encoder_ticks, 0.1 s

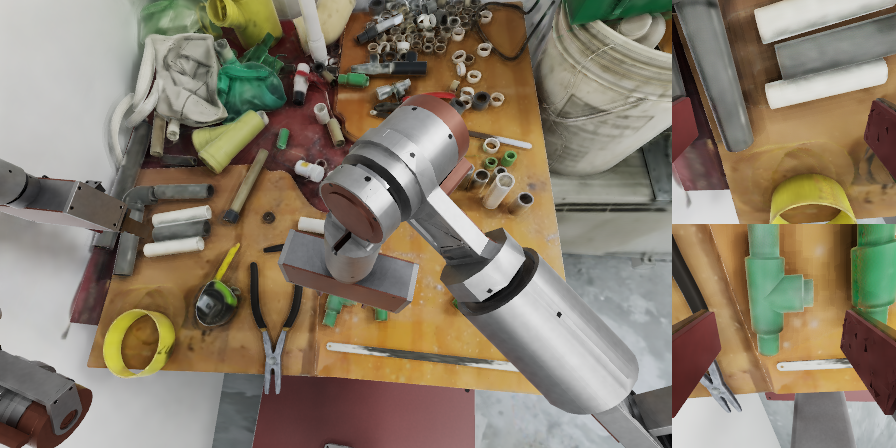R joints 155 -101 -139 -62 53 108 64, 415 18 75, -9 16 -98, -15 -98 -14, 63. L joints -116 -88 105 -109 -11 132 -19, 479 415 106, 4 -1 -100, -3 -100 1, 84. Camera 348 -58 589, 32 18 -93, 13 -98 -15
3807,904,471,1346,2646,3277,2781,63,726,1045,3241,805,1922,3545,1835,84

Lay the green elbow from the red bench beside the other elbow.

3807,904,472,1346,2646,3278,2781,63,726,1045,3241,805,1922,3545,1835,84
